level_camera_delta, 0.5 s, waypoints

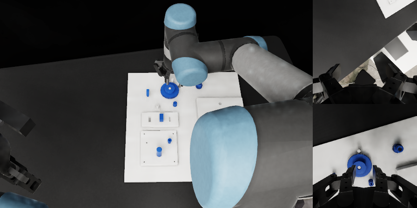R 59 833 538, 0 100 1, 96 0 -26, 34. L -270 584 164, 2 100 1, 86 -1 -50, 85. Camera 900, 0 88 48, 100 0 0

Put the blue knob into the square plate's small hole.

R587514517500500500501
